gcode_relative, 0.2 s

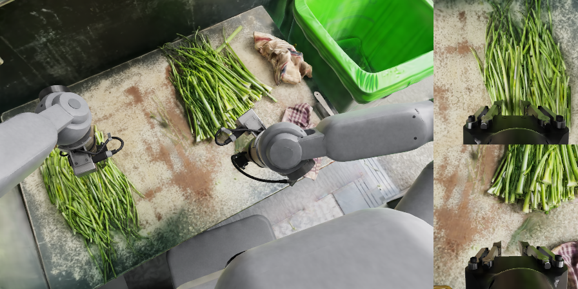R 347 -117 104, 30 12 -95, 37 -93 0, 29. L 432 266 106, -2 16 -99, -11 98 16, 29. Camera 122 24 914, 32 -11 -94, -32 -95 0

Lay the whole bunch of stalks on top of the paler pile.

T1 G91 G1 X0.0 Y0.0 Z0.0 A0.0 B0.0 C0.0 S29.5
T2 G91 G1 X6.9 Y7.6 Z-26.9 A0.2 B-0.3 C0.1 S24.0
